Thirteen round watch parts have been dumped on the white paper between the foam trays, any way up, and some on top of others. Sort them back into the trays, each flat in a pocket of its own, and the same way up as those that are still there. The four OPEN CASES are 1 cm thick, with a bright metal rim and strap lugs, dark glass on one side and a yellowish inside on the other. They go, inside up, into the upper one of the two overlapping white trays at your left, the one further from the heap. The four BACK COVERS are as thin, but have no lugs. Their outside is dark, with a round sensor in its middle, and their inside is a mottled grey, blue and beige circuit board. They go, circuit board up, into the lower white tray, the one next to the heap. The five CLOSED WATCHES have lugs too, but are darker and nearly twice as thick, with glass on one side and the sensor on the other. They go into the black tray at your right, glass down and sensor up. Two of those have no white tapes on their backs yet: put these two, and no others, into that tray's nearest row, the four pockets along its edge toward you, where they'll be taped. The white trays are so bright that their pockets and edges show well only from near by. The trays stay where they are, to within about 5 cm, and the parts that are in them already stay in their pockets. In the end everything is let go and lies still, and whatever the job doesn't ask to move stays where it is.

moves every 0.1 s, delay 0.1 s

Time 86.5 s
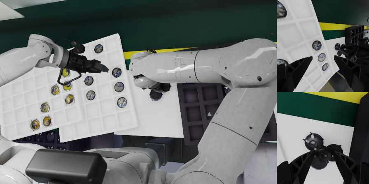C572 R464712289500600500599500513049e533612275 L408691305554584492583446489075e342586256

R499500499500500500487
R500500499500500500487
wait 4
R500493500503497503490
R499486501505494506490
R499480503512488515490
R497476504519482522490
R499477503520480523490 Le506492504
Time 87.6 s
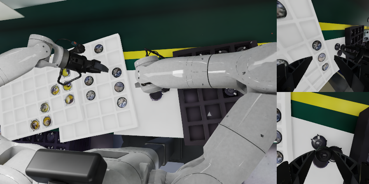C572 R462706291483598514595512528049e542610269 L408691305554584492583446489075e342586257

R497478505519480523490 Le507491505
R497480508519481523490
R497481509519481523490
R498482509519481523490 L510496500500499492500
R499482511519482523490 L521493500499498484500
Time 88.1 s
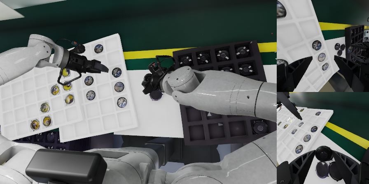C572 R457693295435570531565529570049e562610249 L409690305555583491582444488075e343586258

R499483512519482523490 L534489500498496472500
R499484513520481522490 L545486499497496463500
R499485513520481522490 L546487496496496461500
R496485512520481522490 L546489495496496461500
R496488512517484518490 L542492494496497467500
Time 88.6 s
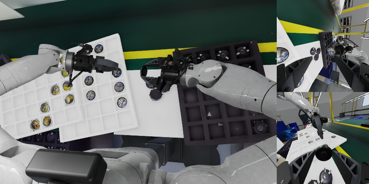C572 R454681300405523520524517596049e563615247 L430680306592538494537407494075e342599260

R496491510514487514490 L536496492496499472500
R497493508510491510490 L526497494497500481500
R498497506506494506490 L517502495498500489500e509523506
R499498504502498503490e497509501 L508500498499500494500e503513501
R500500502e500506497 L503501498
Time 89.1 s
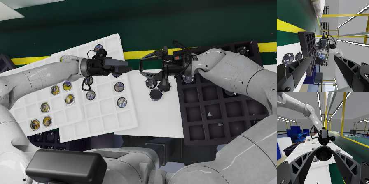C572 R453677303400500503503500600049e555622255 L444677304600501496501400500075e348614267

L501501498
hold
hold
hold
hold
